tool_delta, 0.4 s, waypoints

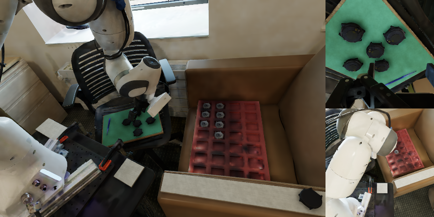R -251 671 631, -42 90 11, -52 -14 -84, 77. Camera 545, -13 71 70, 98 19 0

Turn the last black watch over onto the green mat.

R626525376490540521505
